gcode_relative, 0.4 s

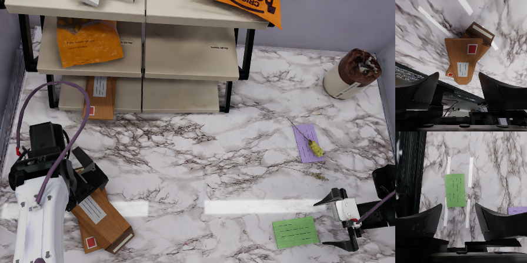R 205 -228 68, -7 75 -65, 100 9 0, 88. L 263 366 73, 7 7 -99, 68 -74 0, 104. Camera 144 210 858, 35 -15 -92, -3 -99 15

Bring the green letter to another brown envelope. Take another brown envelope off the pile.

T1 G91 G1 X0.0 Y0.0 Z0.0 A0.1 B0.0 C0.3 S89.1
T2 G91 G1 X0.0 Y0.0 Z0.0 A0.0 B0.0 C0.0 S103.7
